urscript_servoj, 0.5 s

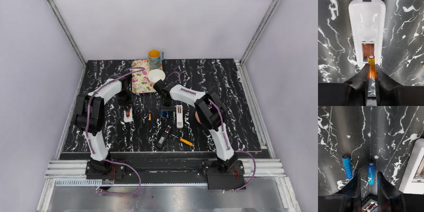R joints 41 126 94 -49 8 40, 326 -22 20, 22 0 -98, 0 -100 0, 25. L joints -15 109 78 -54 -2 -22, 327 213 61, 11 1 -99, 12 -99 0, 9. Camera -176 14 958, 50 1 -86, 0 -100 -1
servoj([0.7085, 2.2018, 1.6474, -0.8518, 0.1317, 0.6965]) # right
rq_move(191) # right
servoj([-0.2657, 1.8980, 1.3682, -0.9420, -0.0413, -0.3809]) # left
rq_move(232) # left

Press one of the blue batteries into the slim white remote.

servoj([0.7085, 2.2017, 1.6275, -0.8373, 0.1317, 0.6966]) # right
rq_move(199) # right
servoj([-0.2657, 1.8924, 1.3681, -0.9420, -0.0451, -0.3809]) # left
rq_move(255) # left
